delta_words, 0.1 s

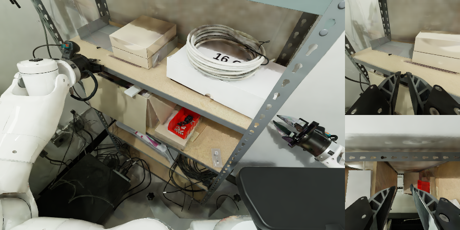R 406 529 377, -66 0 75, 0 100 0, 34. L -293 386 557, 14 39 91, 99 -1 -15, 13. Camera 800, 0 79 61, 100 0 0

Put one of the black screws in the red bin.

R right 0 tipaway 0 open 1 L right 21 down 23 near 28 tipaway 1 ccw 1 close 13
